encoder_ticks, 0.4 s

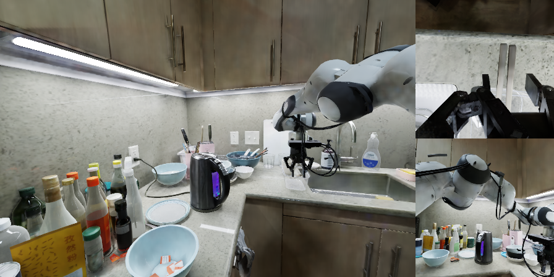R joints -7 48 -41 -79 33 103 1, 553 -385 99, -13 16 -98, 80 61 -1, 47. Camera 169 468 426, 80 -59 -15, -60 -80 -4
1970,2593,1579,1151,2426,3221,2062,47

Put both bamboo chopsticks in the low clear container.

1968,2572,1594,1124,2410,3233,2056,46
